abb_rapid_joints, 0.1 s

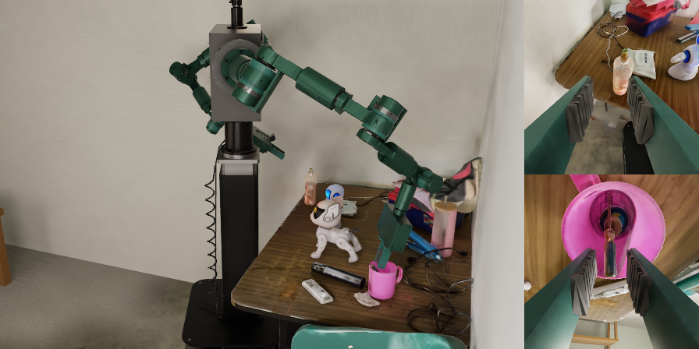R joints -34 48 -1 -58 89 69 29, 420 -435 111, -26 0 -97, 3 -100 0, 26. L joints 144 96 -53 -99 108 47 -102, 146 304 214, 82 0 -57, 0 -100 0, 30. Torso joints 30. Base. Camera 50 -1922 936, 1 94 -34, 100 -1 0
T_ROB_R: MoveAbsJ [-33.9,48.5,-1.1,-57.8,89.4,69.0,28.6], vmax, fine, tool0;
T_ROB_R: g_MoveTo 26.4;
T_ROB_L: MoveAbsJ [144.1,96.5,-53.1,-99.4,107.6,46.7,-102.1], vmax, fine, tool0;
T_ROB_L: g_MoveTo 30.3;
Set_torso [30.1];
Set_base [0.0,0.0,0.0];

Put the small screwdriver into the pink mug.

T_ROB_R: MoveAbsJ [-33.8,48.5,-1.1,-57.8,89.4,69.0,28.6], vmax, fine, tool0;
T_ROB_R: g_MoveTo 27.1;
T_ROB_L: g_MoveTo 29.9;
